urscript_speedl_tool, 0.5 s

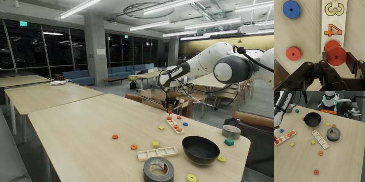R 251 427 952, 1 100 -1, -99 0 -17, 36. Camera 508, 0 26 96, 100 1 0

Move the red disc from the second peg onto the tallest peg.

speedl(in_tool([-0.015, 0.000, 0.021, -0.01, -0.06, 0.00]), a=5)
rq_move(193)
